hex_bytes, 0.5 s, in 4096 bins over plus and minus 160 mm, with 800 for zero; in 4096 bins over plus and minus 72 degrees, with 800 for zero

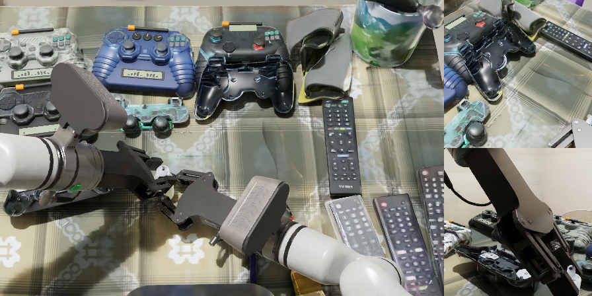R -53 846 345, -79 35 50, 54 0 84, 26. L -59 795 345, 55 78 30, 57 -10 -81, 28. Camera 873, 3 90 44, 100 -3 0

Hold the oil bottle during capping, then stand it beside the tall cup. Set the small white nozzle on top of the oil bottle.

800800800800800800FFF81C8078078966386FF830
